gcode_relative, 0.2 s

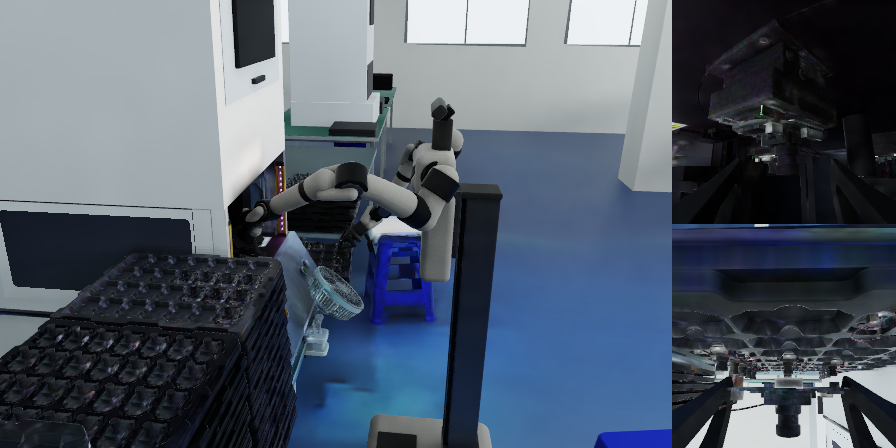R 352 -475 -142, 74 4 -67, -6 100 -1, 69. L 609 127 70, 55 -44 -71, 63 77 1, 55. Camera 66 1790 782, 13 -93 -34, -99 -13 0

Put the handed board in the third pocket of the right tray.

T1 G91 G1 X0.1 Y-0.4 Z0.1 A0.0 B0.0 C0.0 S83.6
T2 G91 G1 X0.3 Y-0.1 Z0.1 A-0.5 B0.1 C0.4 S11.1
